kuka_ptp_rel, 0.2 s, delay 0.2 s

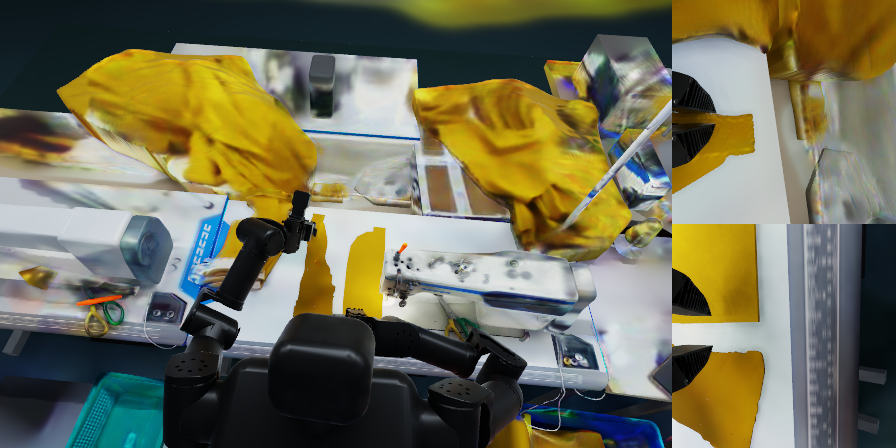R joints -37 -40 66 -136 69 -15 92, 317 -25 38, 46 15 -87, -6 99 14, 25. L joints -43 15 -26 -83 55 67 34, 645 114 22, 66 -13 -74, -19 -98 0, 9. Camera -101 -25 1165, 55 3 -83, 9 -100 2

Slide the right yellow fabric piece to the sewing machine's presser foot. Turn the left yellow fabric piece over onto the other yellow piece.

R: PTP_REL {A1 -2.26, A2 6.45, A3 1.58, A4 5.41, A5 -1.22, A6 1.91, A7 -0.39}
R: GRIP(26.5)
L: GRIP(0.0)
